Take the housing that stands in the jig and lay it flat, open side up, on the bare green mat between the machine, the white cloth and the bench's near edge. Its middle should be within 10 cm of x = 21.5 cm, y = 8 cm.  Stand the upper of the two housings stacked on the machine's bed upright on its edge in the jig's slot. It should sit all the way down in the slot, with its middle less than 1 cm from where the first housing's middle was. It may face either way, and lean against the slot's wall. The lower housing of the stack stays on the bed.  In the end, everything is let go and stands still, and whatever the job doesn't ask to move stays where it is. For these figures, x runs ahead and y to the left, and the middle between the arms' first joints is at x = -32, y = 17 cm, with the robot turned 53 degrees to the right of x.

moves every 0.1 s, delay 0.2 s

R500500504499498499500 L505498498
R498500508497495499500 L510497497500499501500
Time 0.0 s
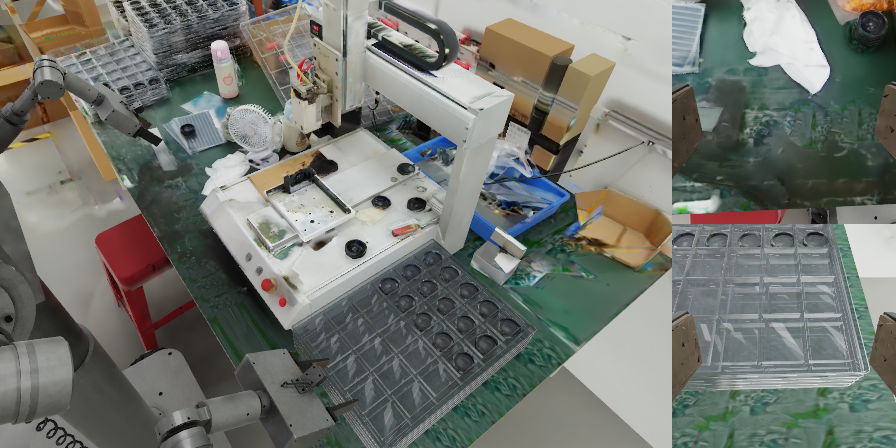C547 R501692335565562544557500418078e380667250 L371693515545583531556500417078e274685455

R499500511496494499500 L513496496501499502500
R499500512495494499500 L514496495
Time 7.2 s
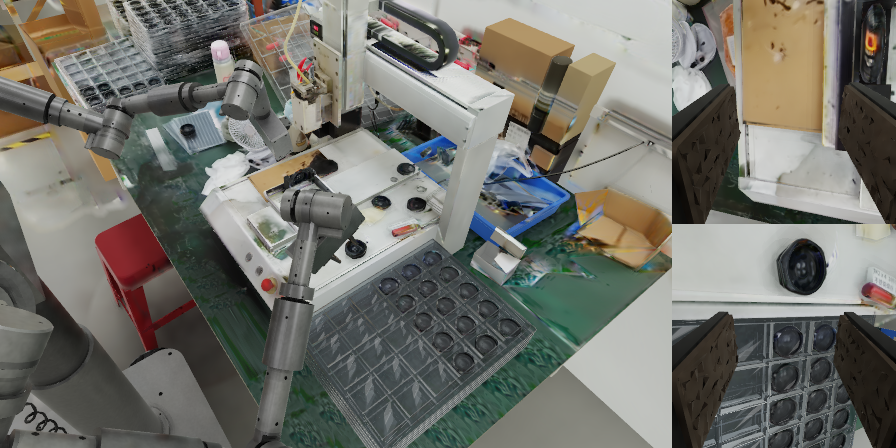C547 R504689408528587542566451558044e478669298 L463678477503591540555532423044e380644468

R499504508496494499500 L511501495501499501495
R498504508496495499500 L511500495
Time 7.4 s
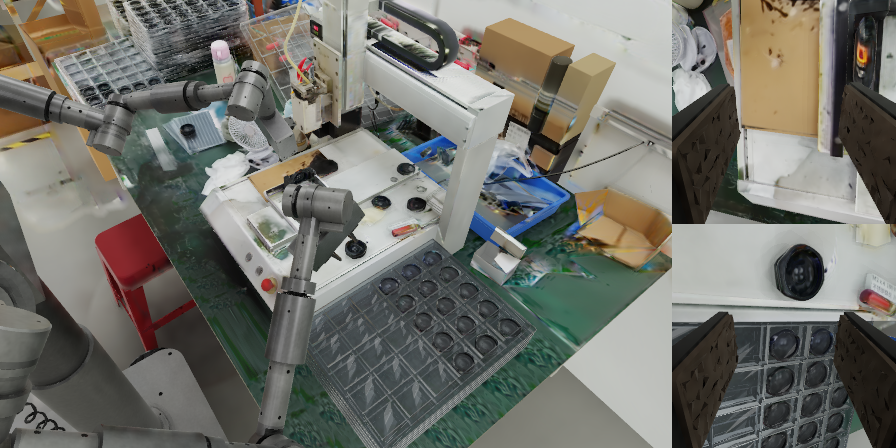C547 R504690410527587541563452561044e479668300 L465678478502591541556533424041e381641467

R498505507496495499500 L509500495
R498504507497495499500 L508501496501500501500
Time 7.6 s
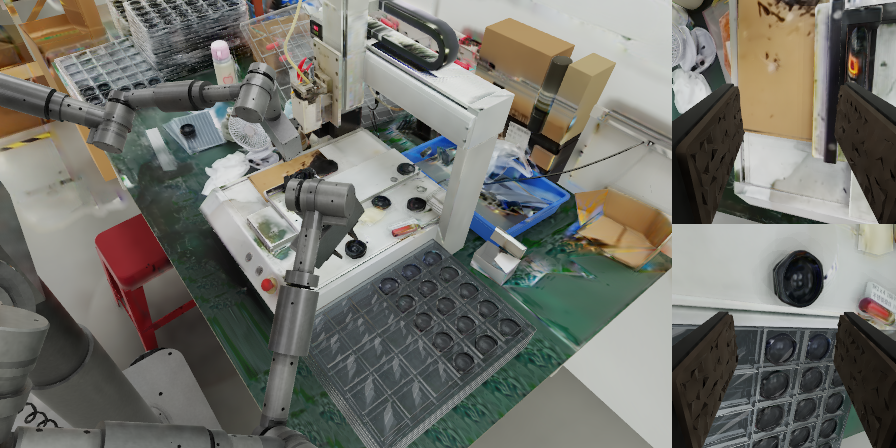C547 R504690412526588539561453564044e480667303 L467678477501591541556534424040e383638466

R499503505497496499500 L508501497e506487497
R499504504497497499500 L507500497
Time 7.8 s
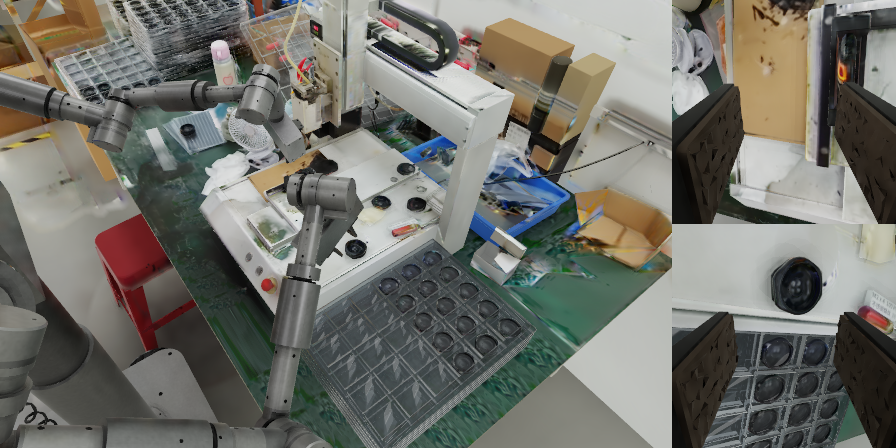C547 R504691414526589539558454567044e480666305 L469679476500591541556534425040e384636464

R499506503 L506500498
R499506502498498500500 L505500498
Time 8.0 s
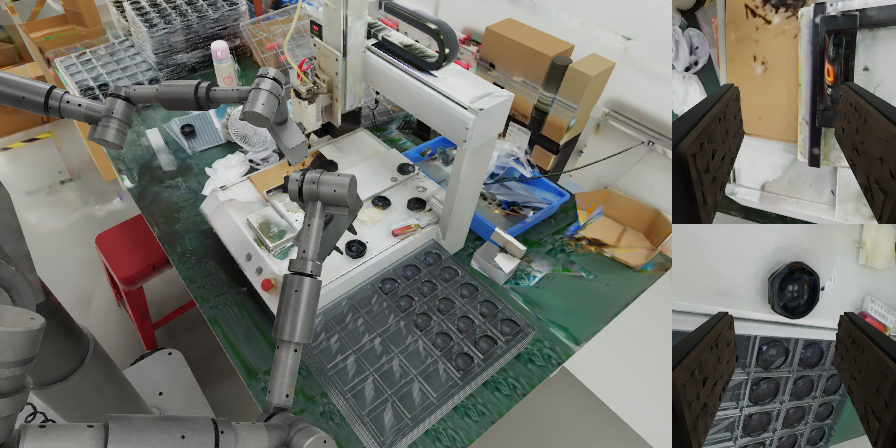C547 R504691415526589538556454569044e481665306 L470680474500591540555534424040e385634464

R499506502 L504500498
R499505502499498499500 L504501498
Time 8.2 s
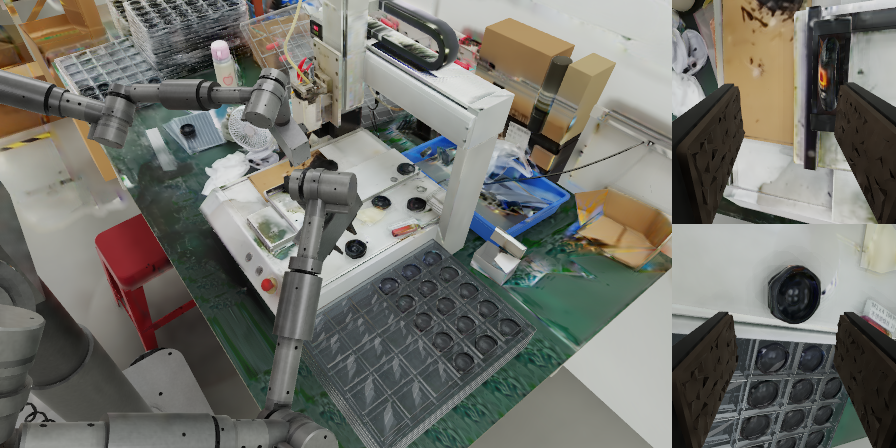C547 R505692416525589537555455570044e481665307 L471680475500591541556534424040e385633463

R499505501 L504500498
R499505501 L504500498
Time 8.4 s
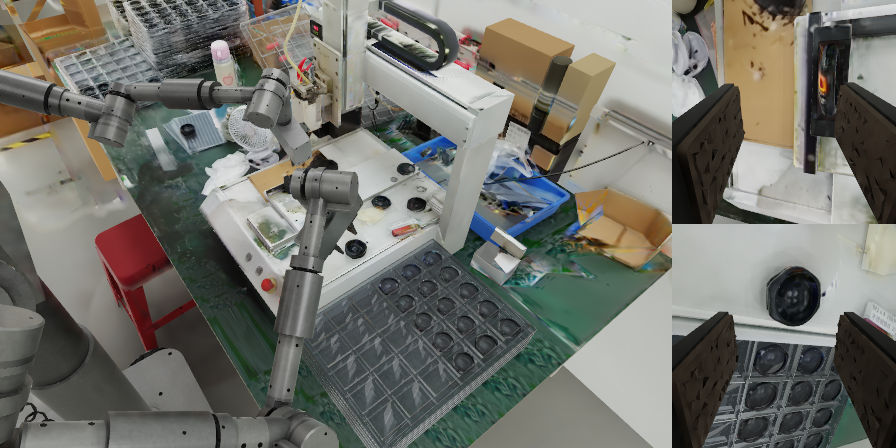C547 R505693417525589537554455571044e481665307 L472680475500591541556534424040e386632463

R499505501498499500500 L503500498
R499504500 L503500498
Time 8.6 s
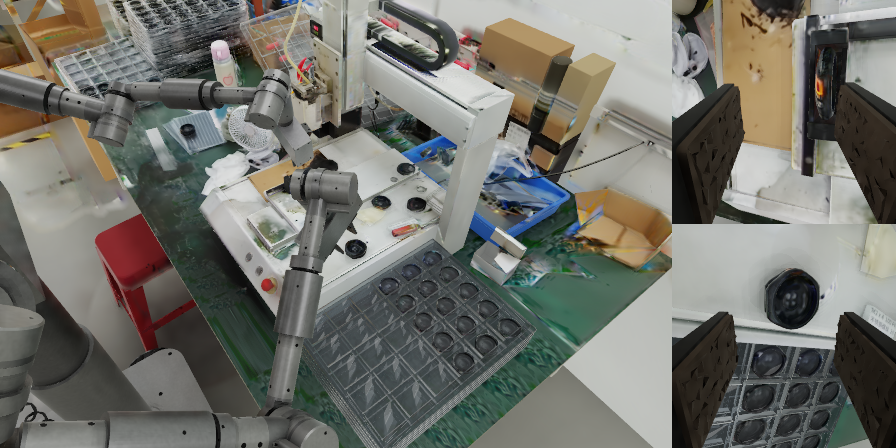C547 R505693417525589538554455571044e481665308 L472680475500591541556534424040e386632463

R498504500 L503500499e503492500
R498504500499498500500 L502499499e502492500
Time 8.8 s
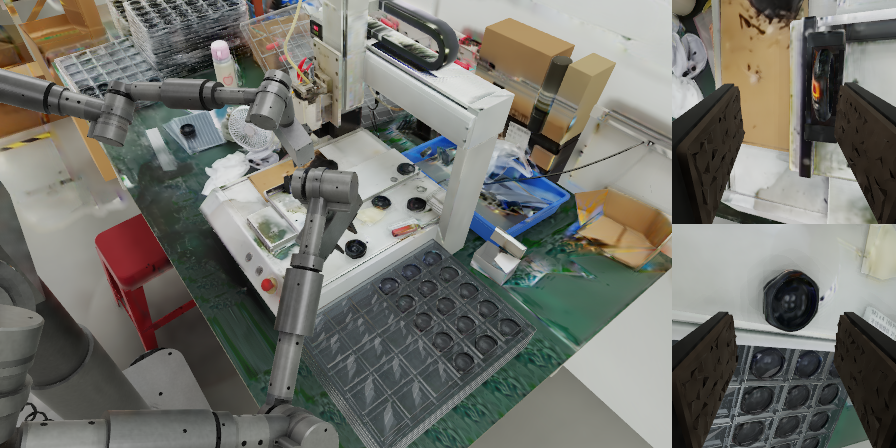C547 R505693418525589537554455571044e481665308 L473680475500591541556534424040e386631462

R498503499 L501499499
R499504499 L502500500
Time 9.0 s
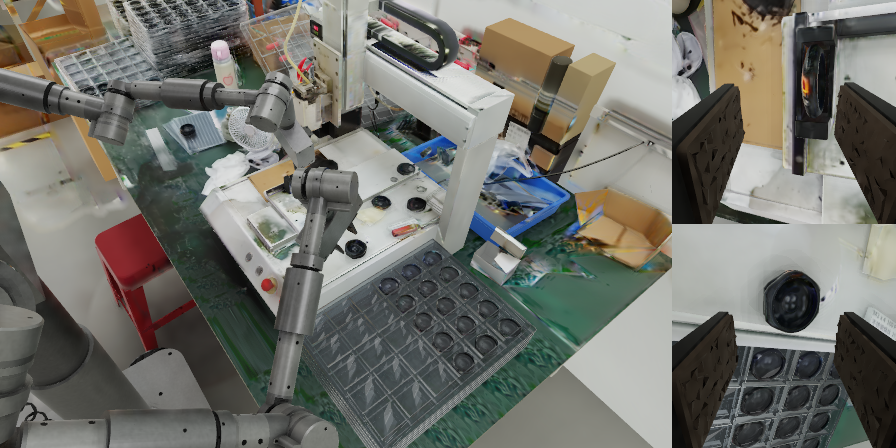C547 R505694418525589537553455572044e481665308 L473681473500591541555534424040e386630462

R499505499 L502500499
R499504499 L502500498
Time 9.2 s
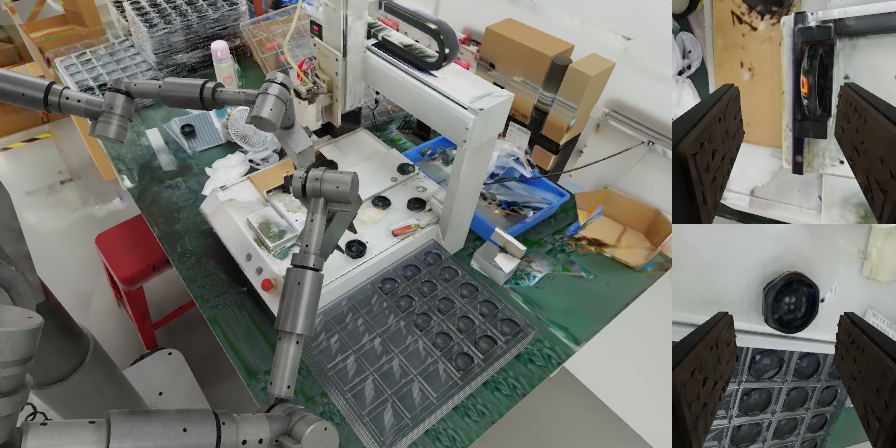C547 R505694418525589537553455572044e481665308 L473681473500591541555534424040e387630462

R499504499 L502500499
R499505499 L502500499
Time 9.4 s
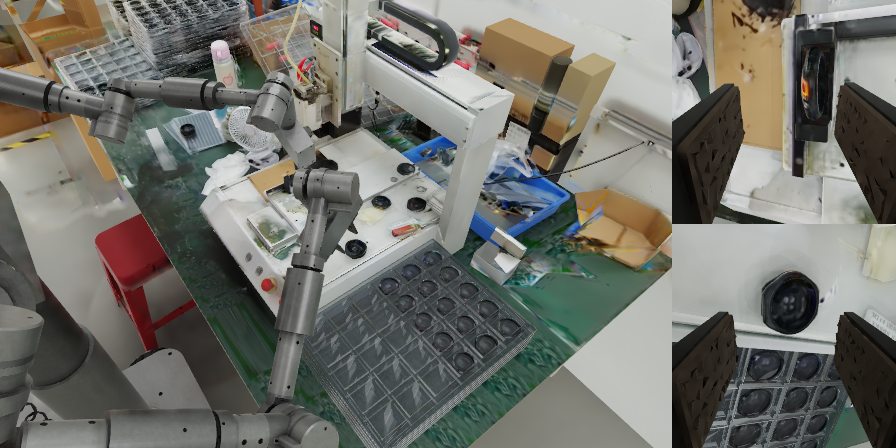C547 R505695418525589537553455572044e481665308 L474681474500591541556534424040e387630462

R499504499 L502500499
R499504499 L502500499
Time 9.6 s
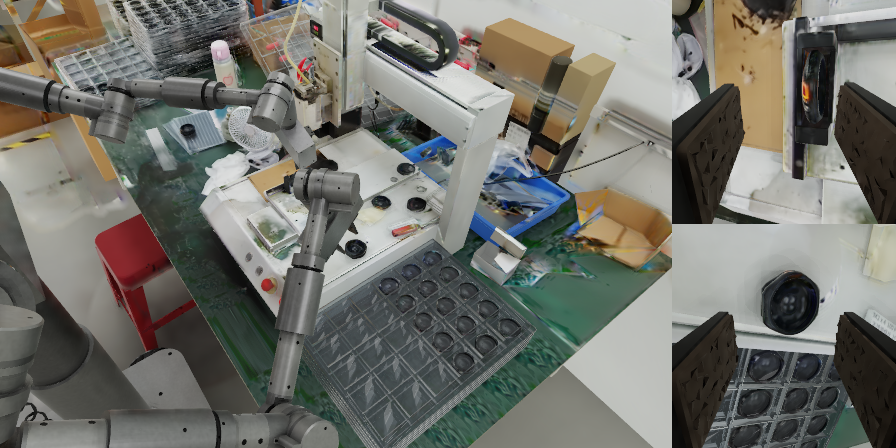C547 R505695419525589537553455572044e481665308 L474681474500591541556534424040e387629462

R498505499 L502500499
R498505499 L502500499e502493498
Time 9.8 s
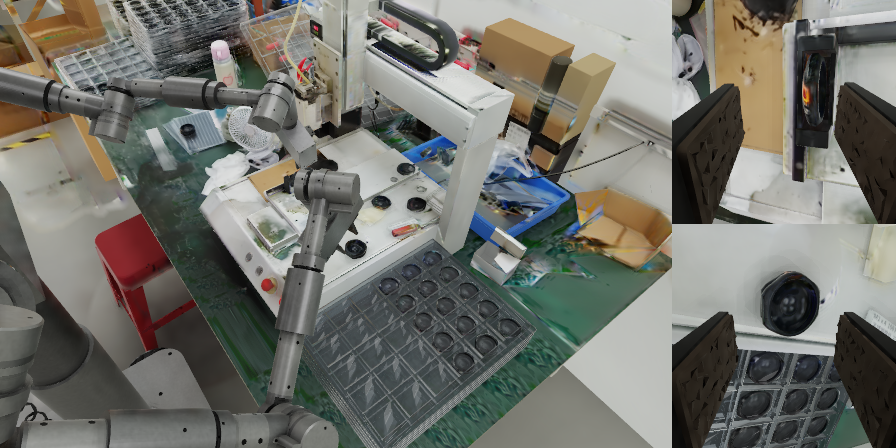C547 R506695419525589537553455572044e480665308 L474681474500591541556534424040e387629462

R499503499 L502499499e502493499
R499502498
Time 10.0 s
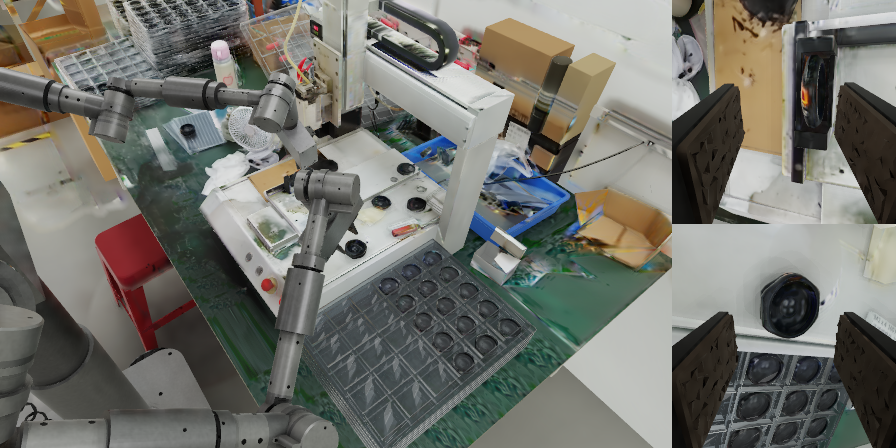C547 R505696419525589537553455572044e480665309 L474682473500591541556534424040e387628462

R498502498
R498503498
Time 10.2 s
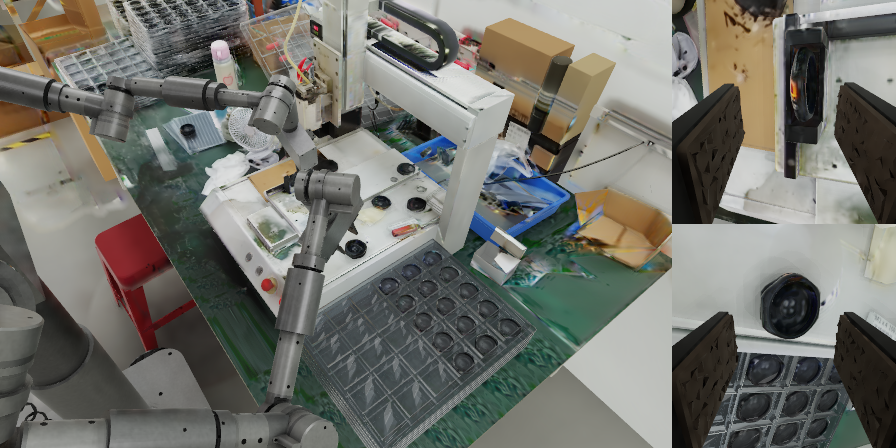C547 R506696419525589537553455572044e480665309 L475682472500591540555534424040e387628462

R498502499
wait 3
R501505500499500500493 L500504501500500501495
R502508500498499500493 L500508502500500501495
R502510501498498501488 L500509502500501500494
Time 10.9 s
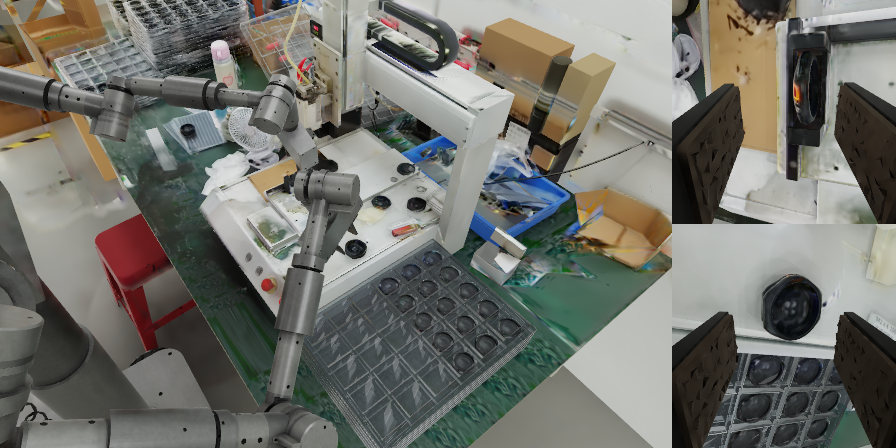C547 R505697419525590536552456573040e480665309 L475682474500591541556534425037e387627462

R503511501499498501490 L500509502499501500494
R503510501499498501500 L500508502
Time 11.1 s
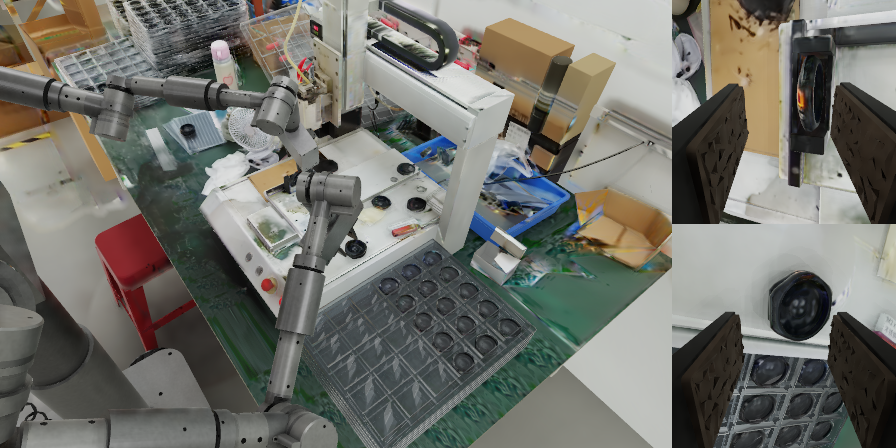C547 R506699419524591535552458575031e480665309 L475684474500591541556534424034e387628462

R502509501498498501500 L500507501
R502507501 L500506501
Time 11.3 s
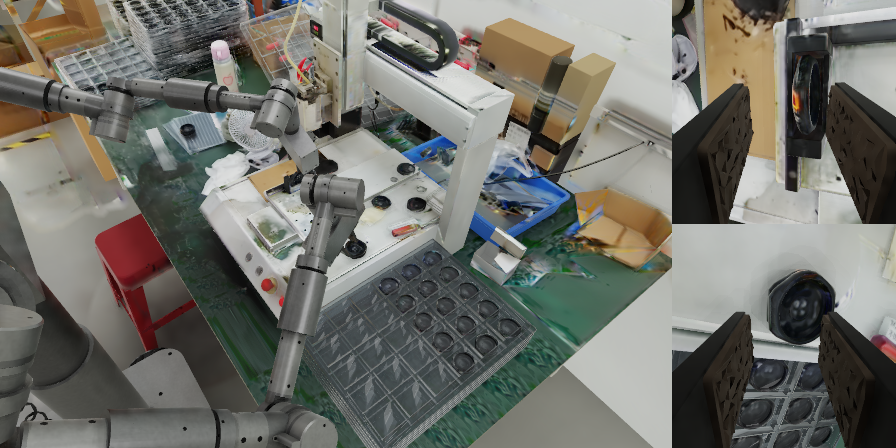C547 R507701419523591535550458576029e480665309 L475685474500591541555534424032e387629462

R502506501499499500494 L500506501
R501507501499499500494 L500506501
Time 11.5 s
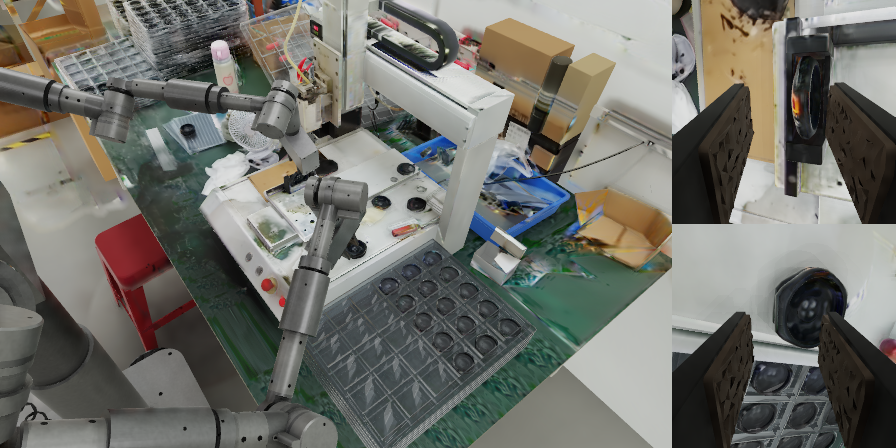C547 R507703419522592534550460577029e480665309 L475687475500591540555533424032e387629462

R501506502 L500505501
R501505501 L500505501
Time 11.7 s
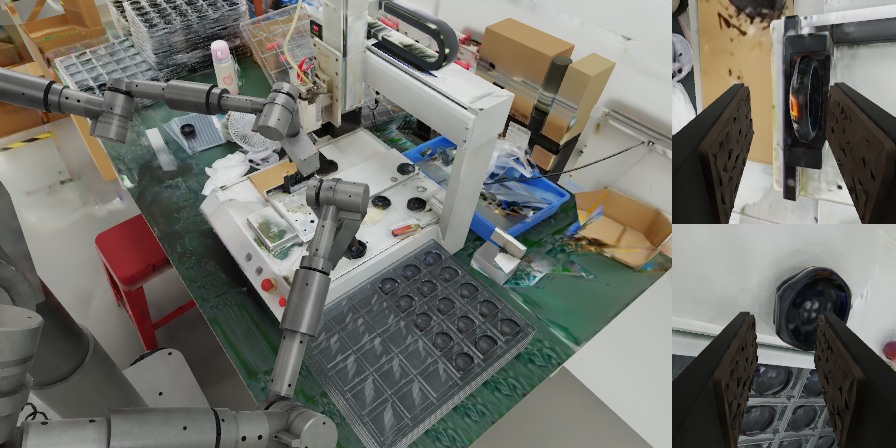C547 R508705419522592533549460577024e480665309 L475688475500592540555533424032e387629462

R501505501500499501500 L500505500
R501505501 L500504500
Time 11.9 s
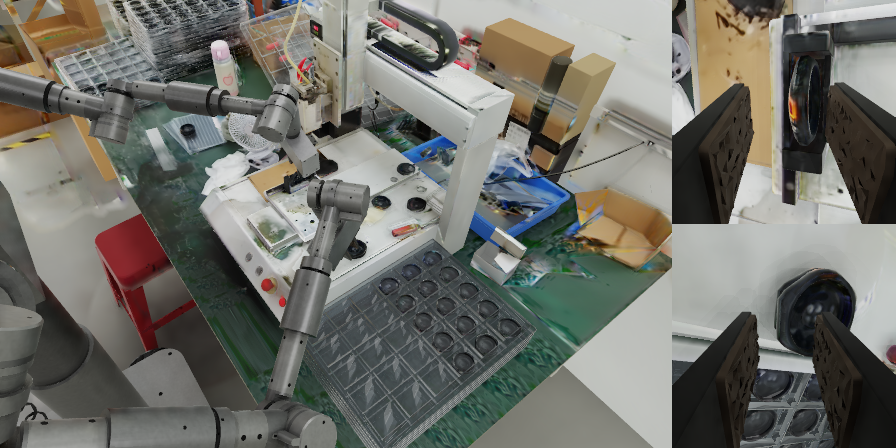C547 R508706420522592533549460577024e480665309 L475689475500592540555533424032e387630462

R501504501 L500503501
R501503501 L500503501
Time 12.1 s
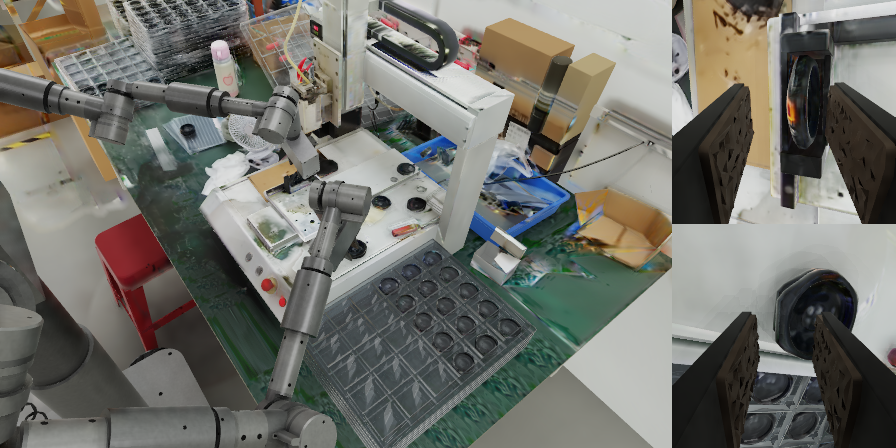C547 R508707420521592533549461578024e480665310 L475690475500592540555533424032e387630462

R500503501 L499503500
R500503501 L499503500
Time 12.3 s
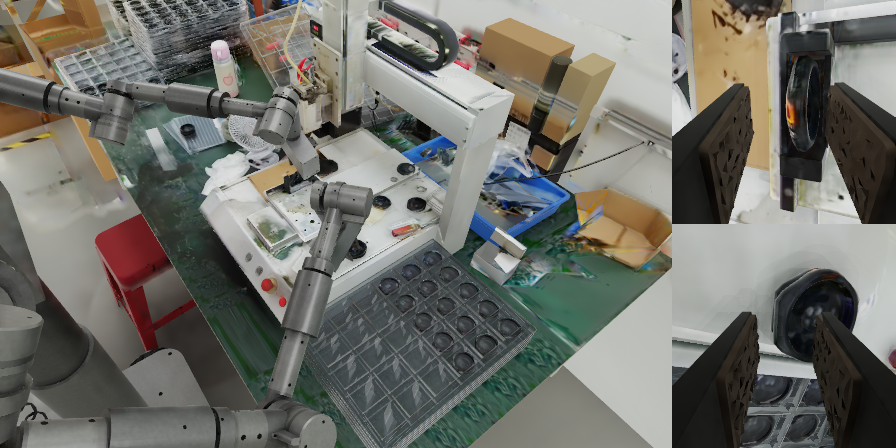C547 R509707420521592534549461578024e480665310 L475690475500592540555533424032e386630462

R500503501 L500503500
R501502501 L500503500
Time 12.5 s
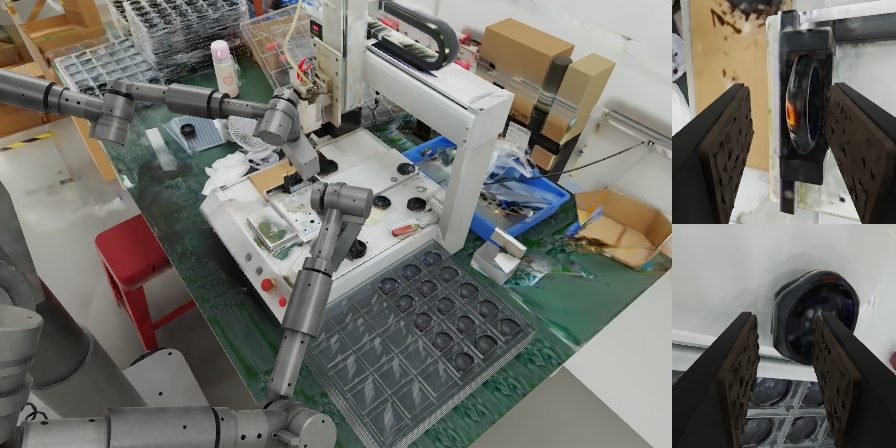C547 R508708421521592534549460578024e479666310 L475691475500592540555534424032e386630462

R500502501 L500502500e500498504
R500502500 L500502500e500497505
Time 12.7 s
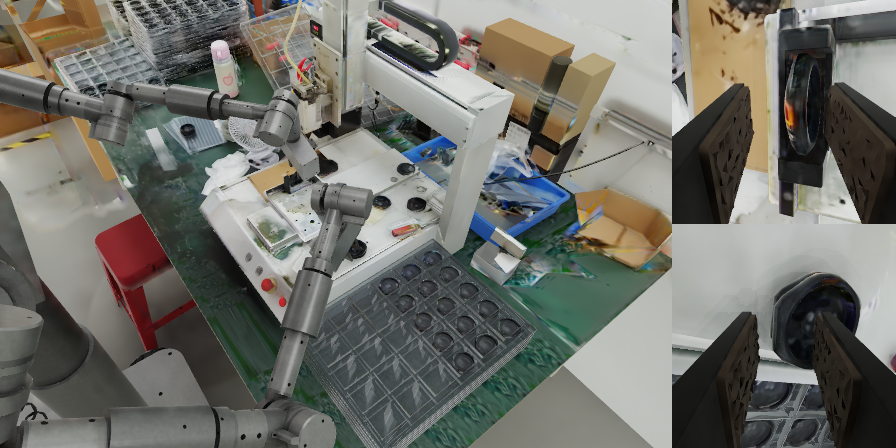C547 R508708421521592534549461578024e479666310 L475692475500592540555533424032e386630462

R500502500 L500502500
R501502501 L500502501
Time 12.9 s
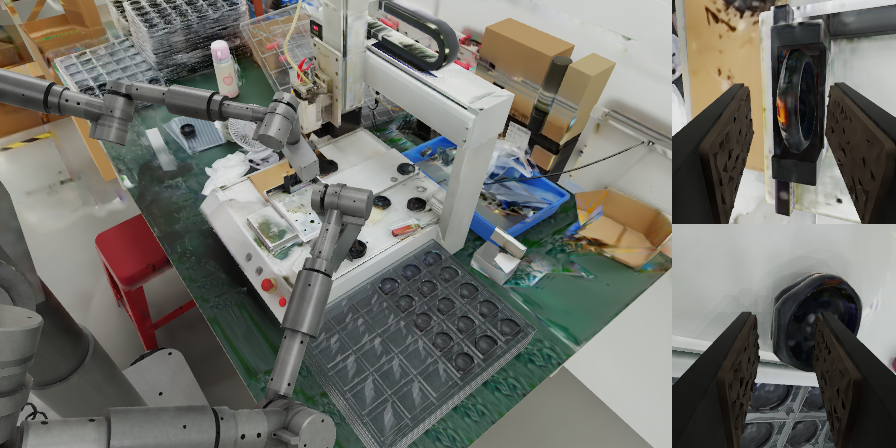C547 R508708421521592534549460578024e479666310 L475692474500592540555534423032e386630462

R501502501
R500502501 L499502500
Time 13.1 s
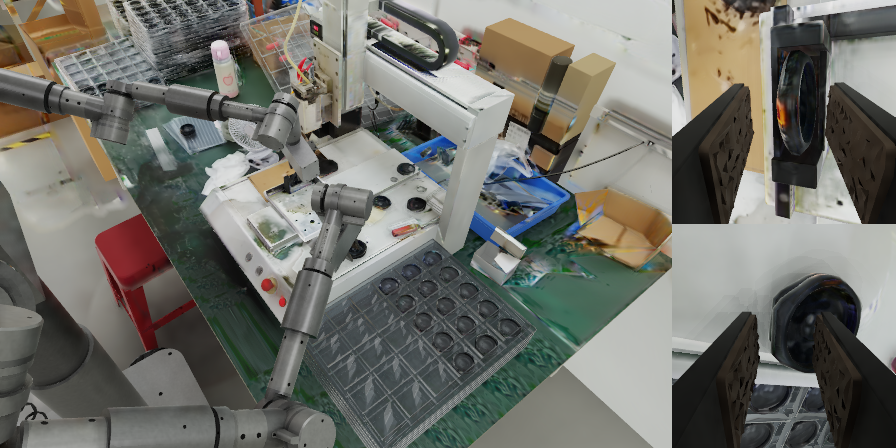C547 R509709421521592534549460578024e479666310 L475692475500591541555534423032e386630462

R500502501 L499502500
R500502501 L500503500
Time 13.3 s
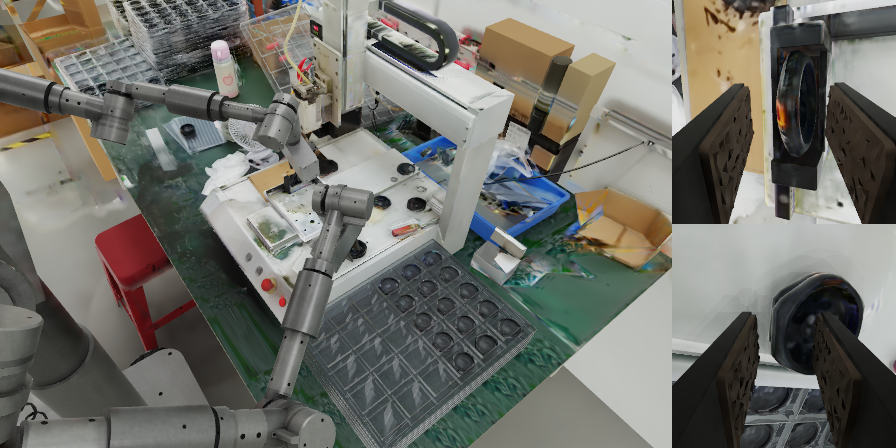C547 R509709422521592534549460578024e479666310 L475693475500591541555534423032e386630462

R500502500 L500503500
hold
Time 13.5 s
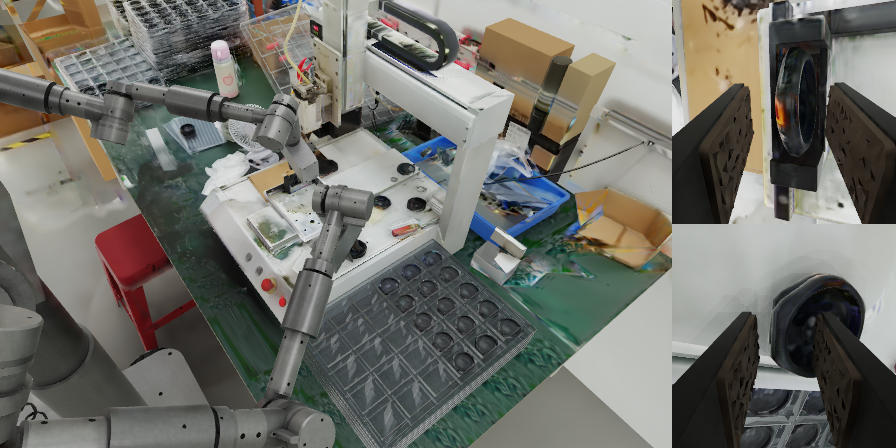C547 R509710422521592534549460578024e479666310 L475693475500591541555534423032e386630462

hold
hold
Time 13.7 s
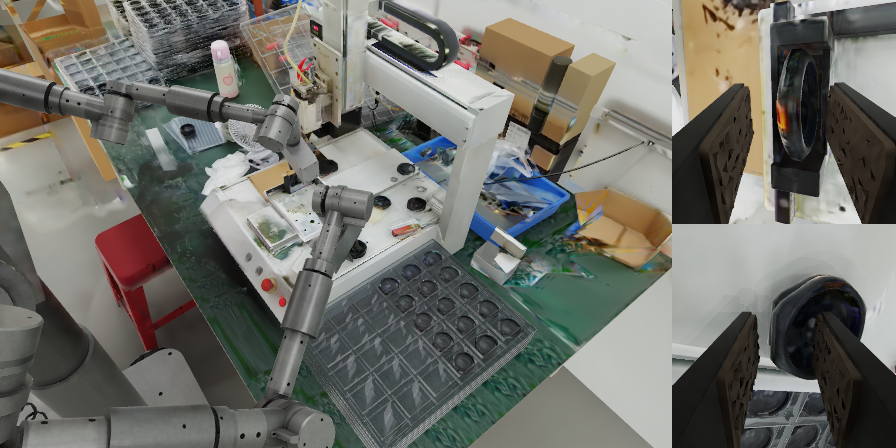C547 R509710422521592534549460578024e479666310 L475694475500591541555534424032e386630462

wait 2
R500501500499500500495 L499501499501500499495
R500502499499500500495 L498502498502501499495
R500501499500500500492 L498502499501501500492
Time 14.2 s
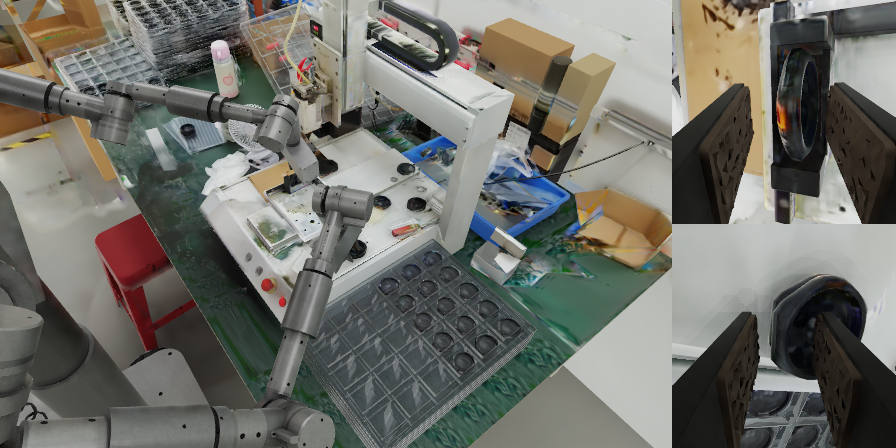C547 R509711421521592533549461578021e479666310 L475694475501591541555533424029e386631463

R500500500500500500492 L499501500500500501492
R500500500500500500493 L500500500500500500492
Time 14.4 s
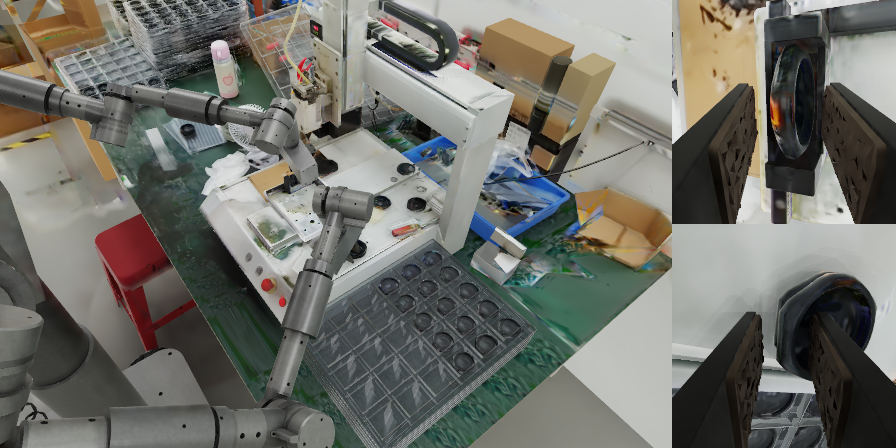C547 R509711421521592533549461578016e479666310 L475694474502591542555534423024e385632463

R500500500500500500494 L500500500500500500492
R500500500500500500495 L500500501500500500492
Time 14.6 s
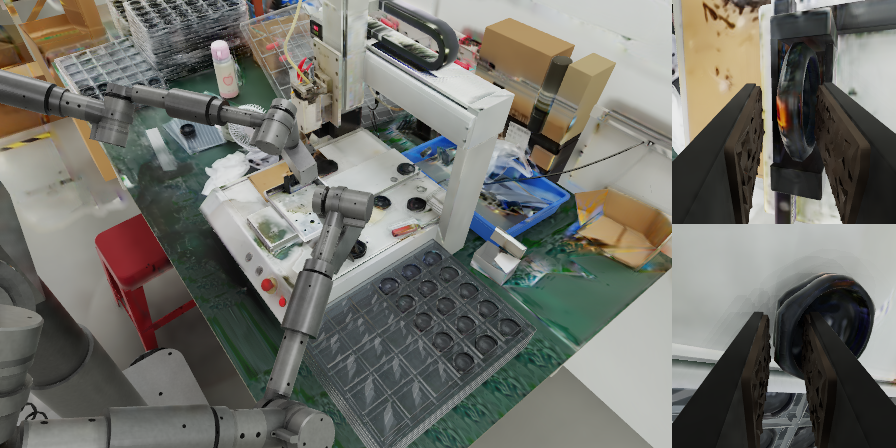C547 R509711421521592533549461578011e479666310 L475694475501591542555535424019e385632463

R500500500500500500495 L500500500500500500493
R500500500500500500495 L500501500500500500495
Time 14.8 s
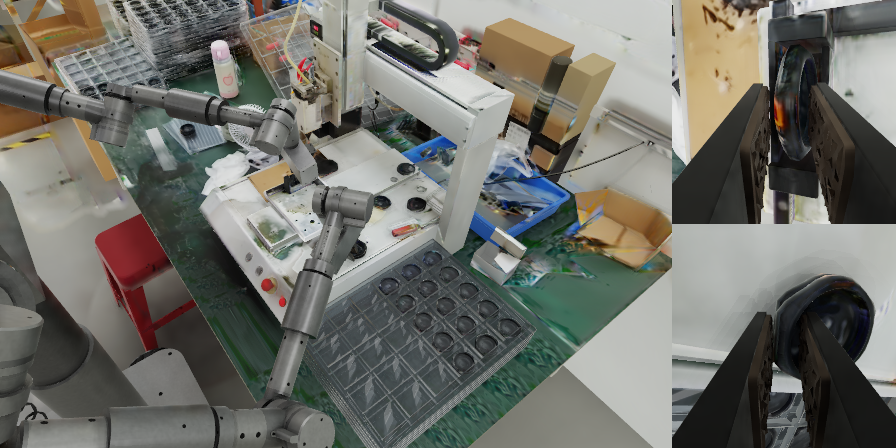C547 R509711421521592533549461578011e479666310 L475695475501591542555535424013e385632463

R500500500500500500506 L500500500500500500495
L500500500500500500495
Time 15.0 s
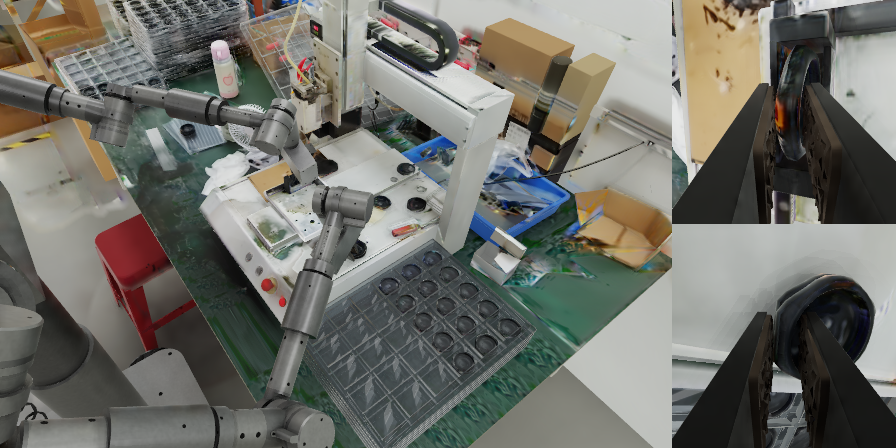C547 R509711421521592533549461578011e479666310 L475694475501591542555535424011e385632463

L500500500500500500495
R500496500 L500496500500500500506
